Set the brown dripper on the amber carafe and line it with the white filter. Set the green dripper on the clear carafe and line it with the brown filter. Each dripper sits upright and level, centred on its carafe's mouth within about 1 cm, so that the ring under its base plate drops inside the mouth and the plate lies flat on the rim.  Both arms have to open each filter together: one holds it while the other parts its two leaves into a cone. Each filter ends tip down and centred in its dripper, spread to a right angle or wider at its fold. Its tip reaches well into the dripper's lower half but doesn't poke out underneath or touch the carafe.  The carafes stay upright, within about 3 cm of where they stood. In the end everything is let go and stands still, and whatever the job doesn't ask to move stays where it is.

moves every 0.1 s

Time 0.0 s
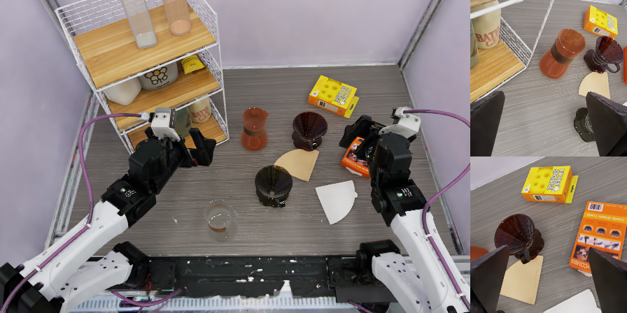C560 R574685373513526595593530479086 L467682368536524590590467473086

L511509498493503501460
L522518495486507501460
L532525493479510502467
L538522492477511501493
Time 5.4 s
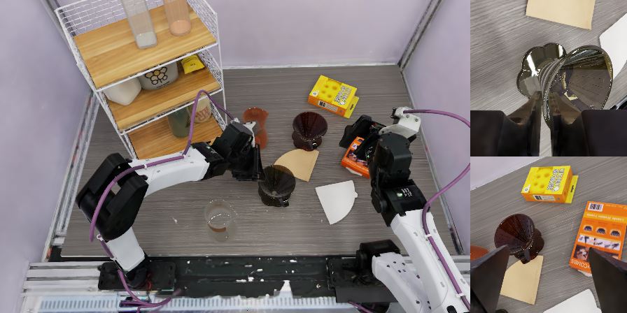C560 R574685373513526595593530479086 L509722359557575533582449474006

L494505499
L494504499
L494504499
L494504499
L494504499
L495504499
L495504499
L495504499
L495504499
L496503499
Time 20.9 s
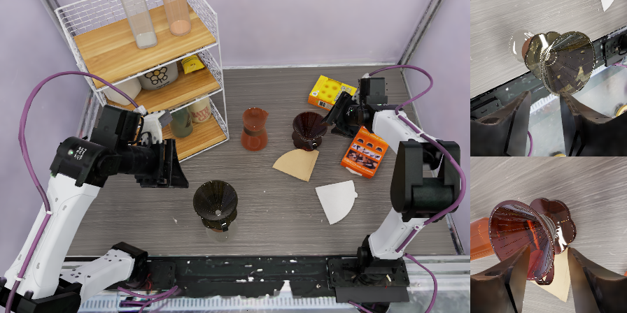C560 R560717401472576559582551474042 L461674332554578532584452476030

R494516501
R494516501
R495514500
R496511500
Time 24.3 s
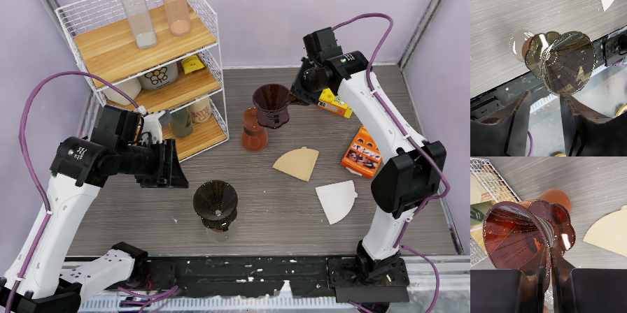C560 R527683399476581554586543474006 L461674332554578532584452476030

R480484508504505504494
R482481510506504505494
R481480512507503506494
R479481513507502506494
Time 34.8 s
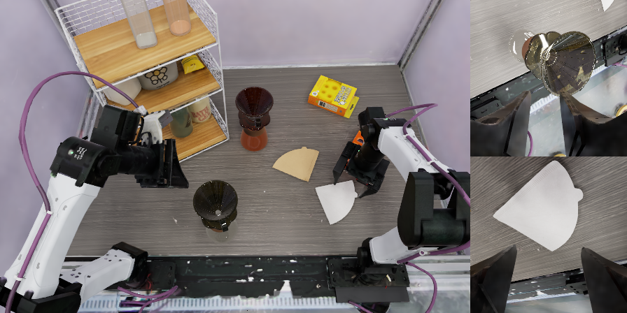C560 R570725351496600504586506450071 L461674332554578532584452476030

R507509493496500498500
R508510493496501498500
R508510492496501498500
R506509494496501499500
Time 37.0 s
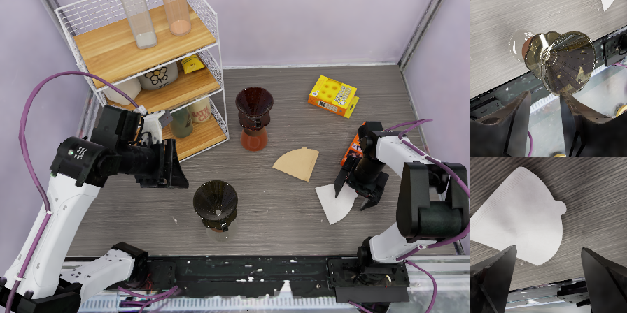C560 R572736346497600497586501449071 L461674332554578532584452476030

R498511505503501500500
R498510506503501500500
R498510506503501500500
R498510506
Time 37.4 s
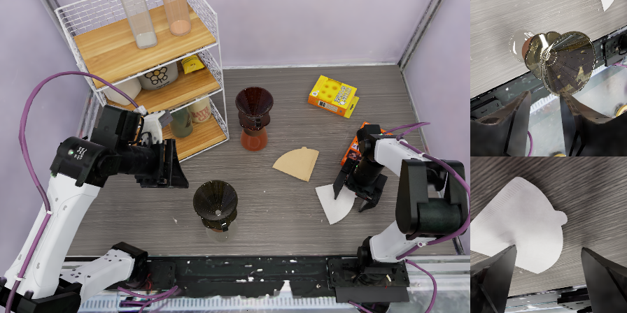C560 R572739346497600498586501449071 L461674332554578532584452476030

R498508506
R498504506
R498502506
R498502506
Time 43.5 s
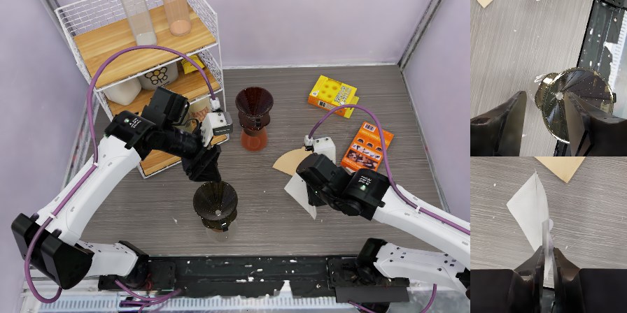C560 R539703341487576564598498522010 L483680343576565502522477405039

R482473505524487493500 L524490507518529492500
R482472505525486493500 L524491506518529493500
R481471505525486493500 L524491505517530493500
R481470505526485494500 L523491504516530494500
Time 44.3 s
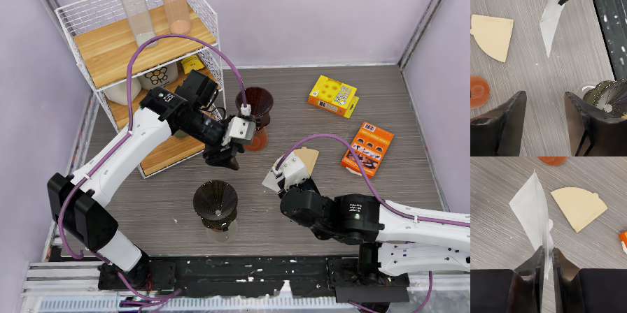C560 R524693339468549581583474549010 L496680350576563482472507404039

R487473505518491496500 L513496492505517496500
R489474505517491497500 L512496489503513497500
R487475502517490497500 L514496488502511496500
R491479502513493498500 L512495490501508497500
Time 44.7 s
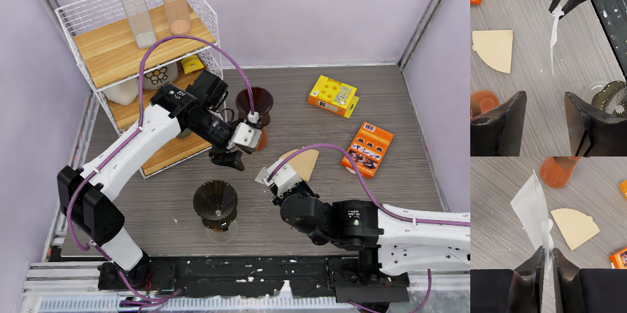C560 R520690339462541583578466552010 L499681349574563478462512408039

R495482503510496499500 L510495491499505497500
R499485504507499500500 L510495493499503497500
R501488503505500500500 L511496493499503497500
R502490502504500500500 L512497493499502497500
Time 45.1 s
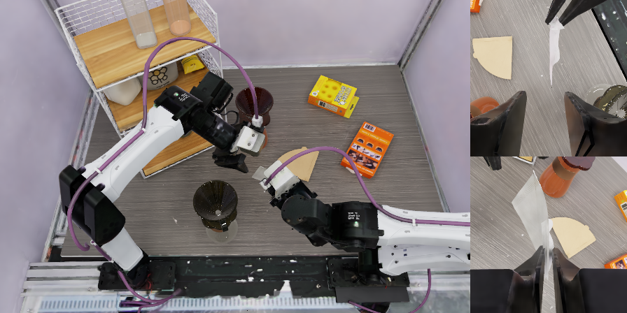C560 R518687339459536584576462553010 L502681347574563476458514410039

R503491501503500500500 L511498493498501498500
R502492501 L511500493497500499500
R502494501 L507501494496500500500
R500496500 L504502495496500500500
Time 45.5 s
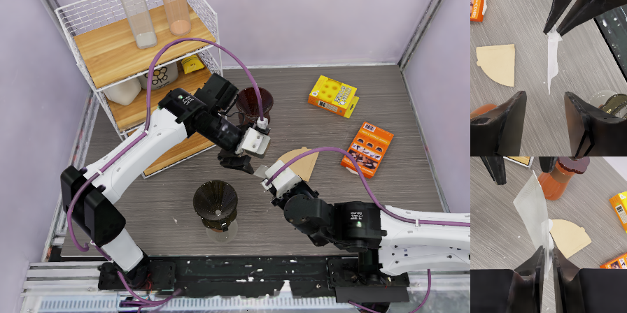C560 R519686340459534585575460552010 L505680346575562475458516411039

R499498500 L501503497496500501500
L501502497497500501500
L500502497497500501500
L500501497497500500500
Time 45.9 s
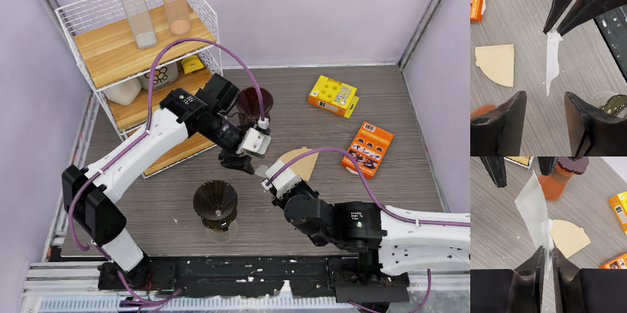C560 R519686340459534585575460552010 L505680346575562475458515411039

L500501497
L500501497
L500501497
L500501497
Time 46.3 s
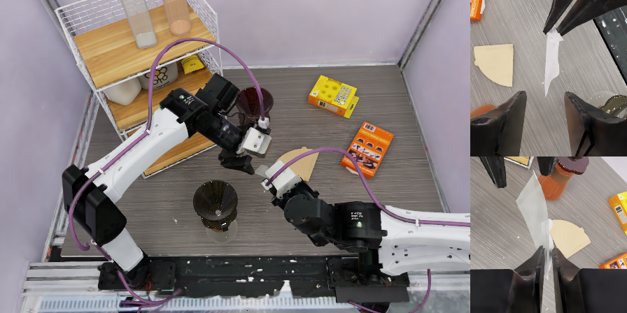C560 R519686340459534585575460552010 L505681346575562475458514410039

L500500497
L500500497
L499501498
L499501498
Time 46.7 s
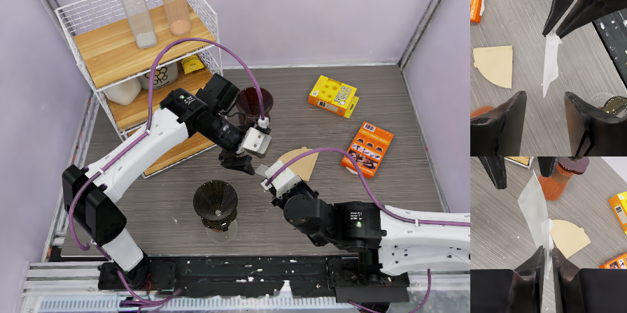C560 R519686340459534585575460552010 L505680346575561474458514410039

hold
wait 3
L503496496
L507491492499499500500
L507491492
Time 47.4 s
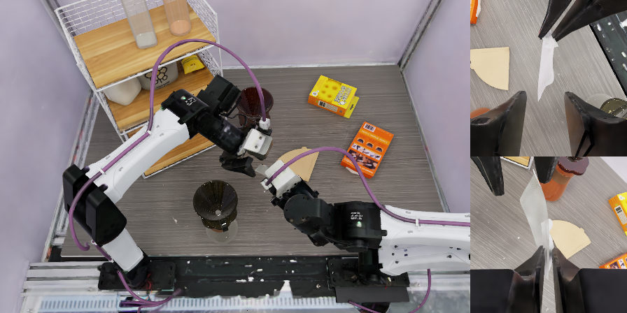C560 R519685340459534585576460552010 L506681344574561472457511410039

L505491496
L502491501
L501491504503499498500
L501491504503499498500
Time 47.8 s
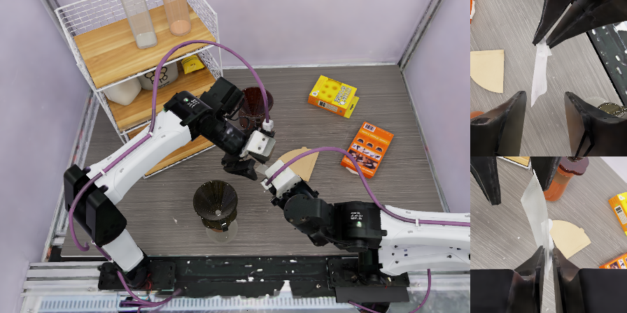C560 R519685340459534585576460552010 L507681342574561471457509410039

L501491504504499498500
L501491504503499498500
L501491504503499498500
L501492504504499498500
L501493503503499499500
L500496502
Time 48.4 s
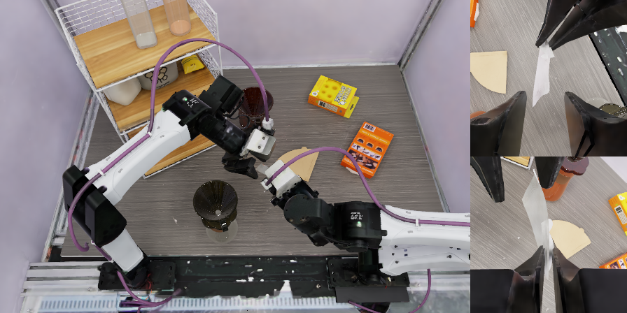C560 R519685340459534585576460552010 L507679343575560472458511410039

L500497502
L499499502
hold
hold
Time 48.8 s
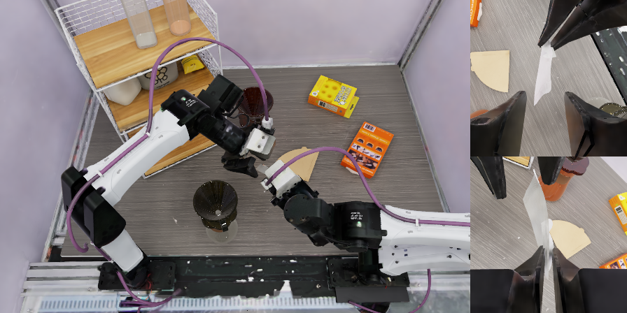C560 R519685340459534585575460552010 L507679343575561473458512410039

hold
hold
hold
L500500500500501500460
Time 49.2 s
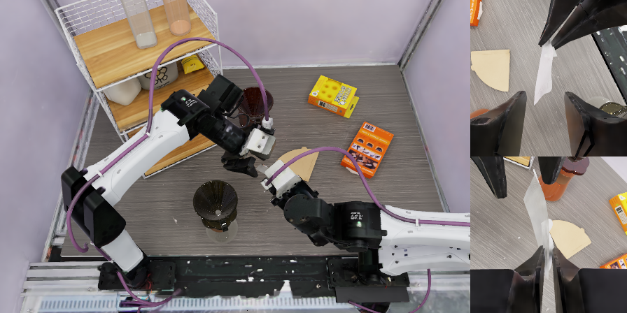C560 R519685340459534585575460552010 L507679343575561474459512410039

L500500500500501500460
L500500500500501500474
L500502499
L500502498
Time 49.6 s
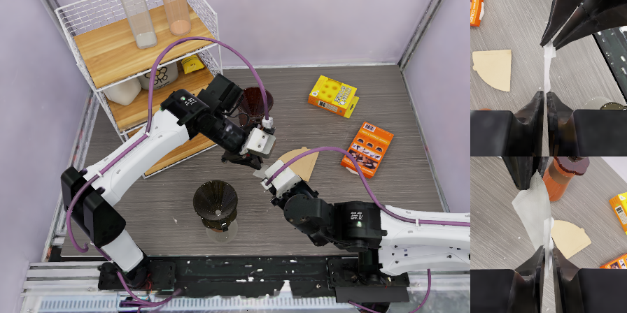C560 R518685340459534585575460552009 L507678344575561474459513410002

L500502498
L500502499
L500502499
L500502499
L500502498
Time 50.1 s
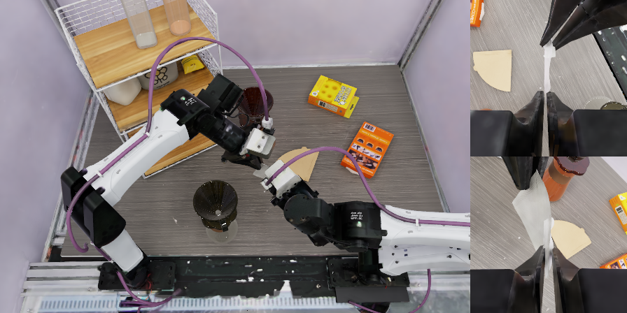C560 R518685340459534585575460552009 L507678344575561474458513410002

L500502499
L500502499
hold
hold
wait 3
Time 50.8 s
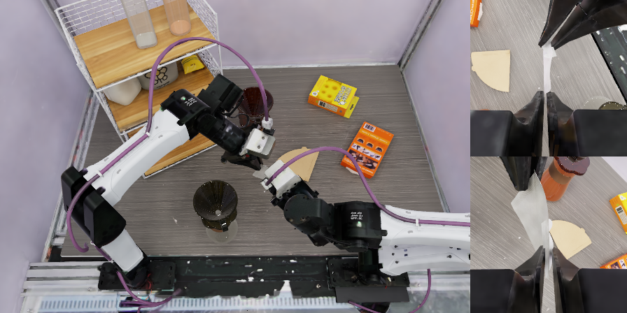C560 R518685340459534585575460552009 L507678343575561473458513410002

hold
R501500500501501500540
R501500500501501500540
R501500500501501500540
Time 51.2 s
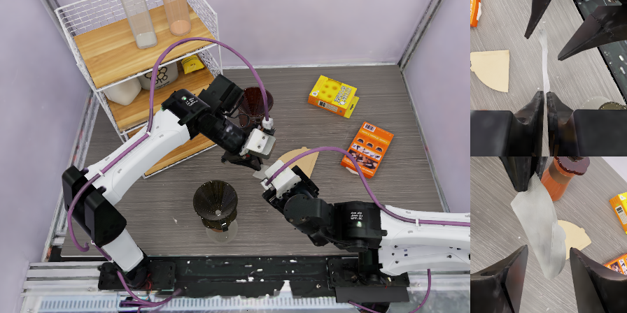C560 R518685339459534585575460552049 L507679343575561473458512410002

R501500500501501500525
R501500500500501500520
R501500501500501500510
hold
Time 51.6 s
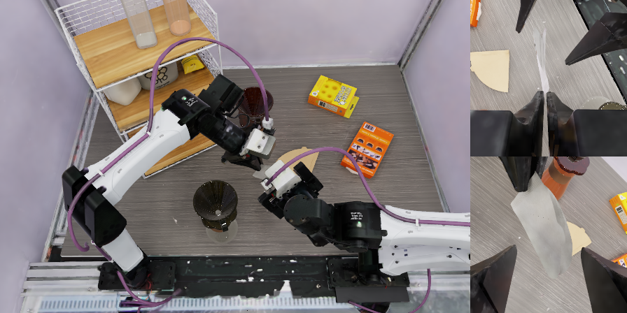C560 R518685339459534585576461552071 L507679343575561473458512410002

hold
hold
R504497499498494502500
R507493497496487504500
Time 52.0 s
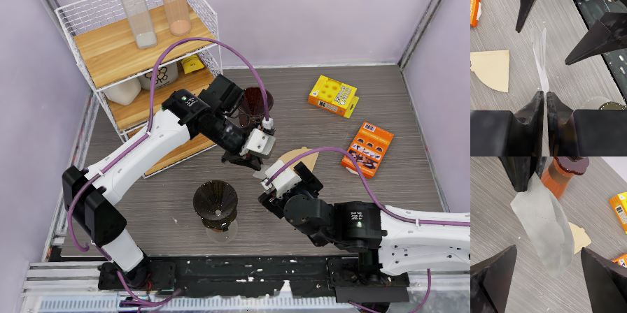C560 R519684339458534584576462553071 L507679343575561473458512410002

R509490495494480506500
R509492493493476505500
R505500489493472502500
R500506486492468499500
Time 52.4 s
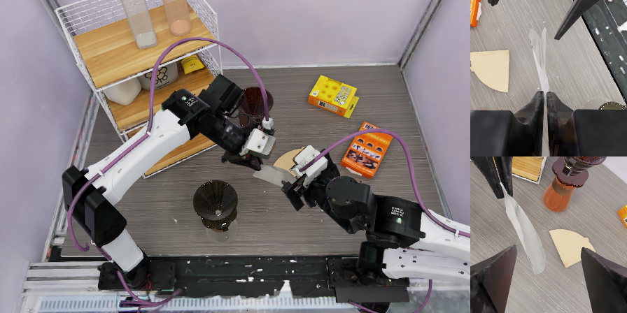C560 R525677341444530577573474563071 L507679343575561473458512410002

R498508484492466499500
R497505481492465501500
R492503479494470501500
R486501478496475501500
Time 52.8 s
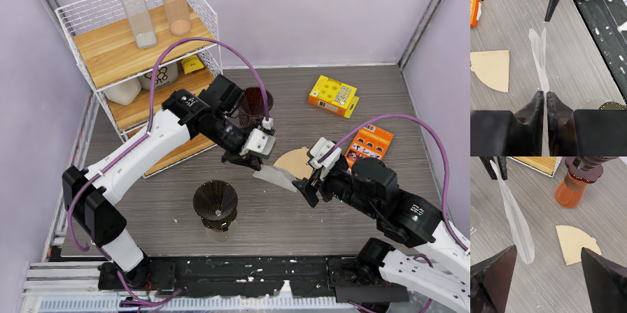C560 R529679341432535565562480576071 L507679343575561473458512410002

R485503478500477504460
R491503484503479508460
R497506489506481511460
R498511492507481513466
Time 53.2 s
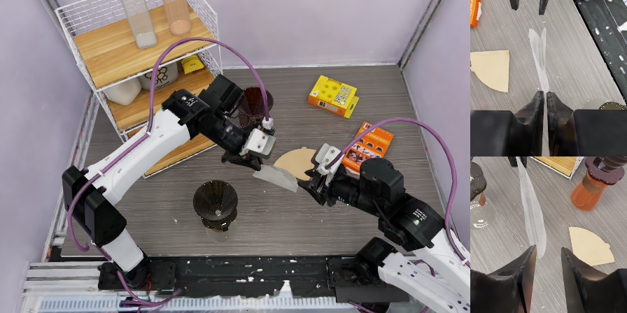C560 R530682339424532557554483582021 L507679343575561473458512410002

R494506490508480514471
R491502489508479513487
R489498488509480511500
R490496488510480511500
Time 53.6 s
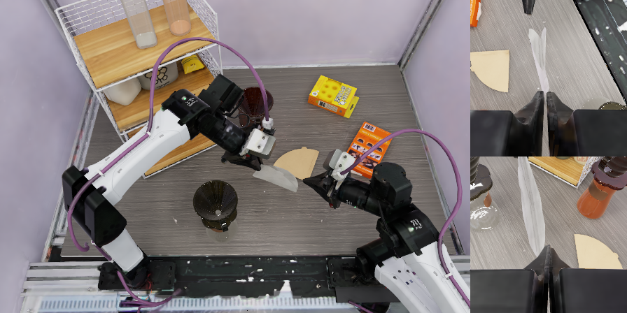C560 R531685339417522551549487586000 L507679343575561473458512410002

R492498488509482510500
R494500490509483510500
R494498489508485508500
R492496489507486506500
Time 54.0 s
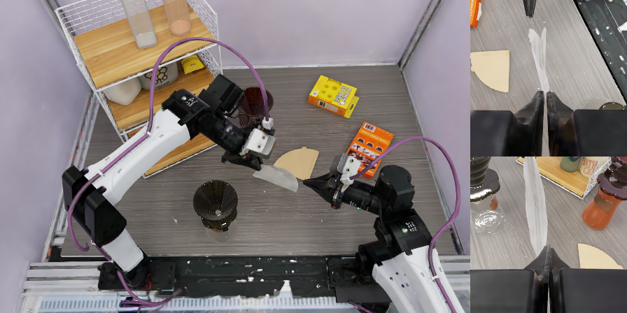C560 R532687339412515546544487589000 L507679343575561473458512410002

R492494489506489504500
R493496490505491502500
R495499492503493502500
R496501493502493501500
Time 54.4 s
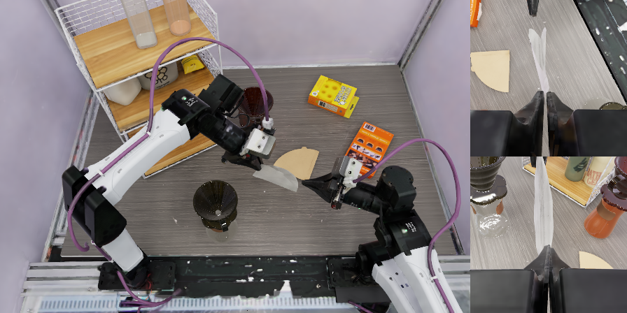C560 R531685337409511541539484591000 L507679343575561473458512410002

R496501494502494501500
R498501496501496500500
R499501498
hold
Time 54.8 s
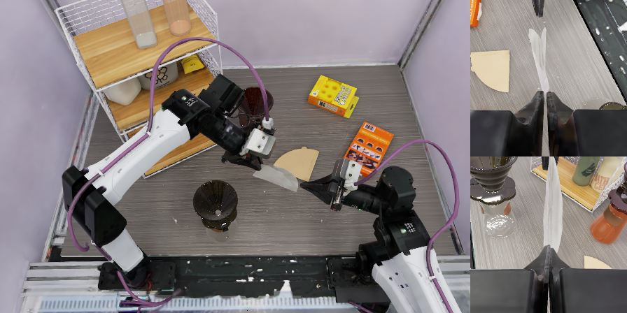C560 R530685336407509537535484592000 L507679343575561473458512410002

hold
R501501502
R501501502
R501501501
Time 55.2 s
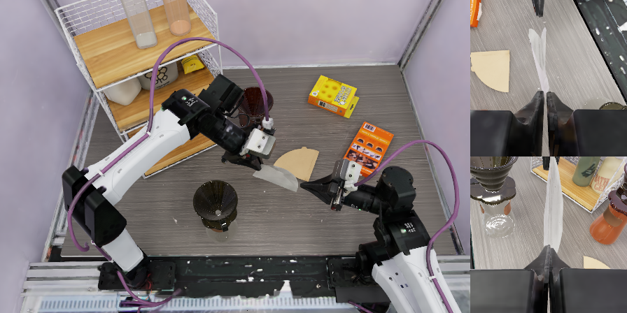C560 R530685336407509537535483592000 L507679343575561473458512410002

R501501501
hold
R501501502
R501501503498502500500
R494502506499501500500
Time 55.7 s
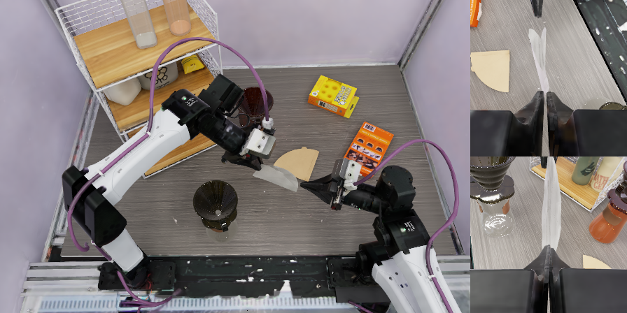C560 R530686336408510537535484592000 L507679343575561473458512410002

R486501508500499500500
R480501511
R477500513501498500500
R478498516
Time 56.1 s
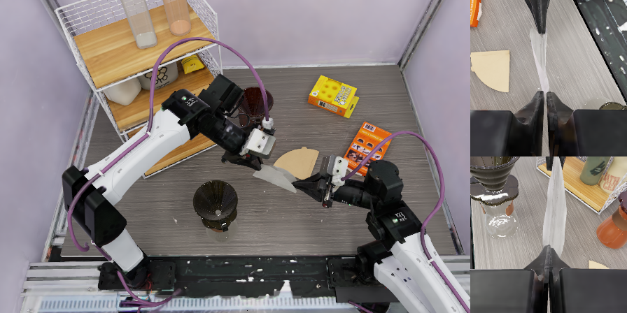C560 R524688338406513532530485594000 L507679343575561473458512410002

R478496517503501502500
R478492516504500502500
R477490516505500503500
R484486516510496500516 L499500499504504499499
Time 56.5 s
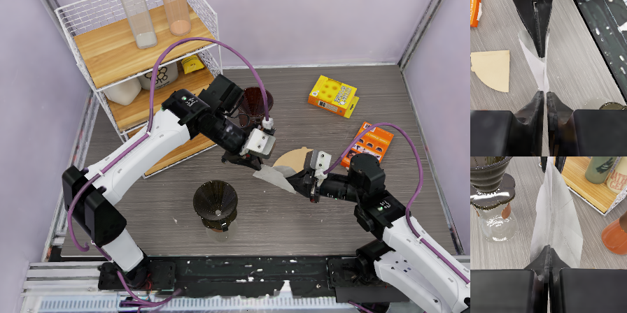C560 R518692341406516529527486595000 L507679343575561473458512410002

R489479516516491498516 L497500499507508498499
R494472516521487495526 L496500499511512497499
R495469514524484493513 L494501498512514497499
R495473507523481490521 L493501496512516497499
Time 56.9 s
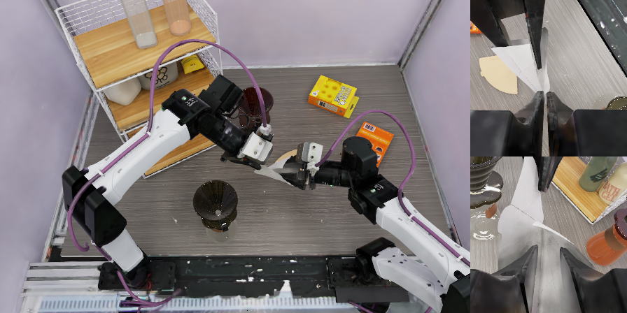C560 R516688348405519524518472594028 L507679344574561472450522416002

R495480503520480487513 L493501495512516498499
R495486500517482486521 L492500496512516498499
R496490498513484486513 L493499496511515498499
R498493495511486487510 L493500497509513498499
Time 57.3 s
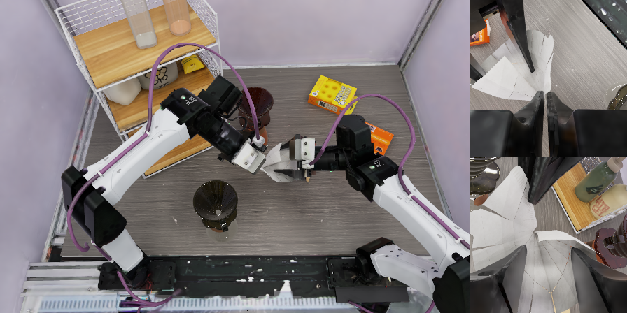C560 R514684352405529515500456590050 L506679343571563470440533427002

R497494494509486488510 L493501497508512499499
R497493494508487488509 L494502497507511499499
R496492493507487487506 L494502497507511499499
R496494491505490490500 L495502497505509500499
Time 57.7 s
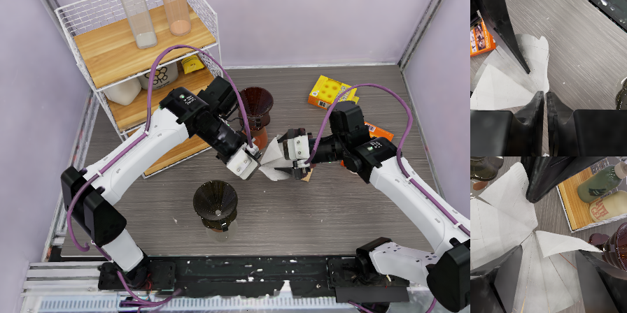C560 R514682353408538508487450586059 L505678343570564468435539435002

R498496491503493493500 L495502498503506500499
R501500491502496496500 L496502498500503501499
R500499493501498498500 L497503499
R499497495 L497502499
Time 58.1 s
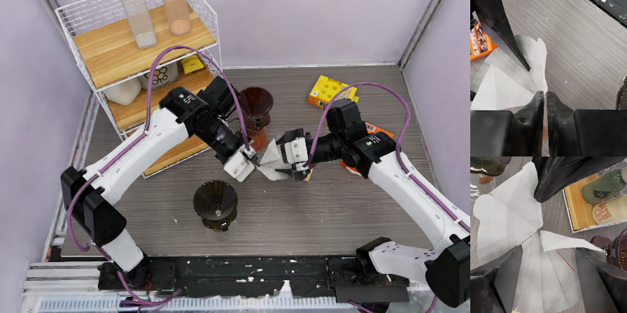C560 R514682352410543505480448583059 L504678343569564467433542439002

R499496495 L497502499
R499495495 L498502499
R499495497 L499502500
R499494498 L500502499
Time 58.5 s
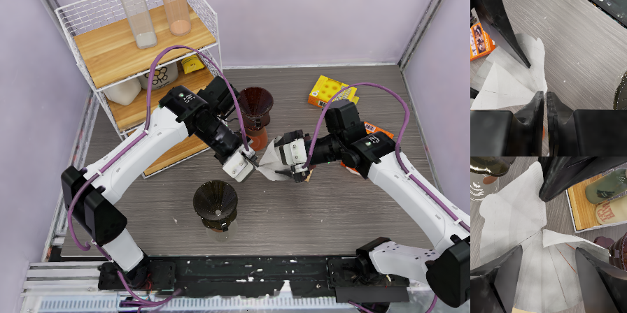C560 R513683351410544504479449584059 L504679343569565467432541439002

R500494499
R500495500
R500497501
hold
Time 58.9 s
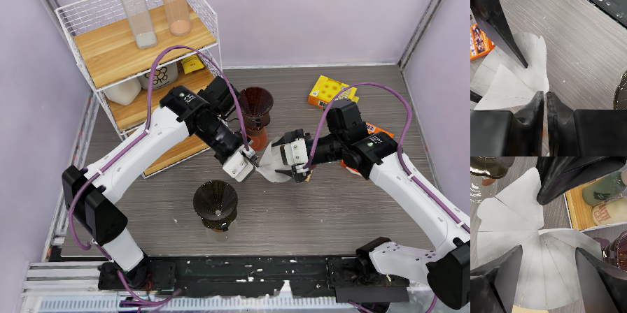C560 R513681350410543504479448583059 L504679343568565466432541439002

hold
hold
R509493498499499500471
R519485495499498499471
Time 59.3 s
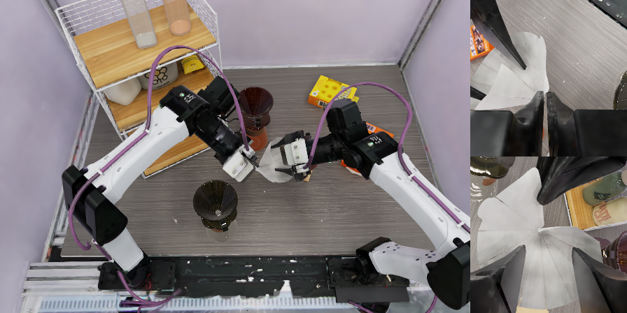C560 R513681350410543504479448583052 L504679343568565466432541439002

R527477492499497499478
R531476488498495499500
R530479482496493499500
R529483479495492498500
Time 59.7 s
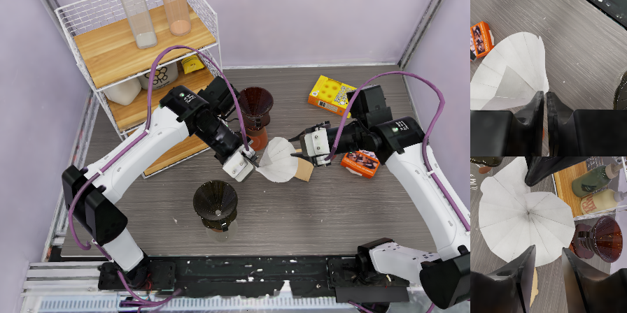C560 R524670351411545507478444580030 L504679343568565466432541439002

R519493480493493499500 L496494511500493495499
R510501482493494500500 L493488523500486491499
R502506484493495501500 L491482531500480487499
R499505489494496502500 L492474534501477484499
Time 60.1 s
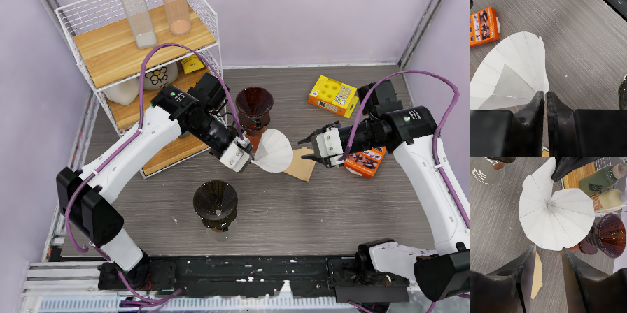C560 R528668348412547503474446580030 L501679348574562472440541431002

R499503493495497503500 L498466532502477482499
R498502495496498503500 L502464532503477481499
R498501497497499503500 L505465533502477481499
R499501498 L506467535502476481499
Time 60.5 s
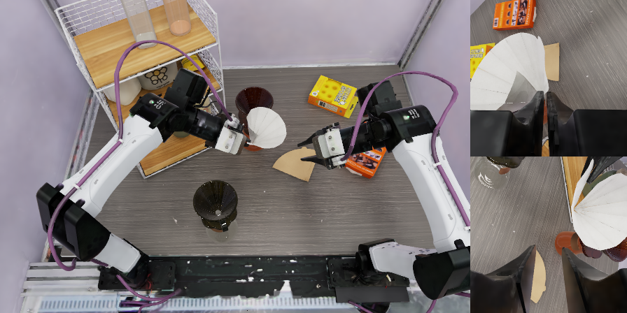C560 R528669347411546500473448581030 L500672356586550490463548420002

L508468538502475481499
R500502499 L508468540503474481499
R500503499 L507471545504472481499
R500504499 L505472549505470481499
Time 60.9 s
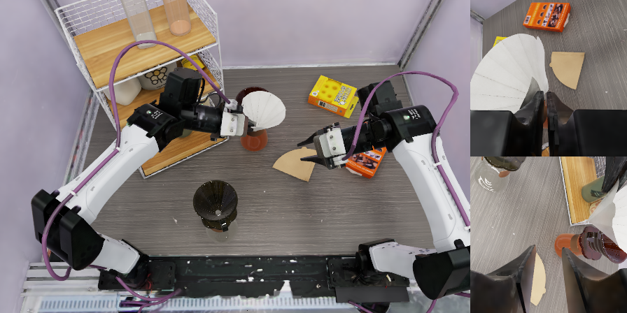C560 R527669347410545499474448581030 L503667365593536509490549413002

R500503500 L504476552505470481499
L502478551506471482499
L501479545507475484499
L500484540506478487499
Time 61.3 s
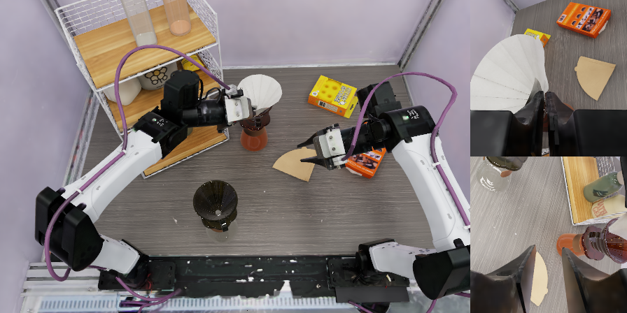C560 R527669347411545499474449582030 L504664375593524529515549414002

L500489536506482489499
L499494532505484491499
L499497528504486492499
L498496524504487493499
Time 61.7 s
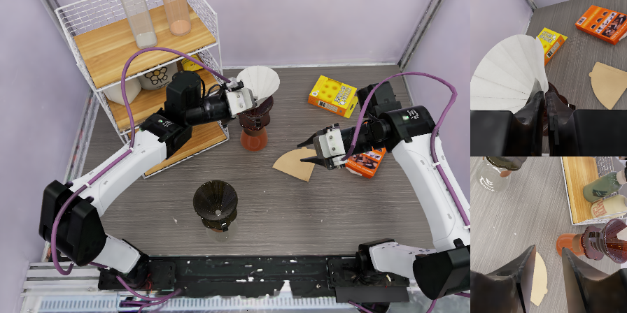C560 R527669347411545499474449582030 L504665382590518539526548416002

L498495522505488494499
L497495520505489494499
L497496520505489494499
L497497518504490495499
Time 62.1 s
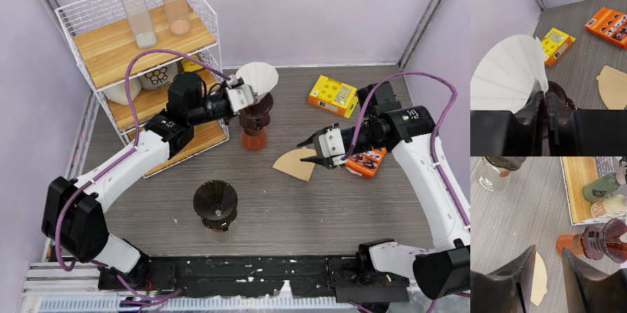C560 R527669347410545499474449582030 L505665385589515543532547418002

L497496515504491496499
L497495512504492496499
L497494510504493497499
L497494510504494497499
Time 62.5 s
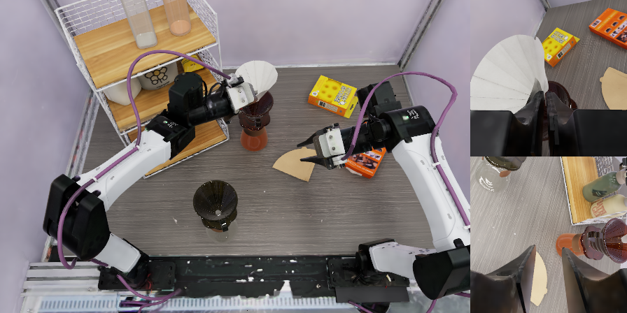C560 R527669347410545499474449582030 L505665387588514546535547419002

L496495509504494498499
L497495508504495498499
L498497506503496498499
L499496504502497499499
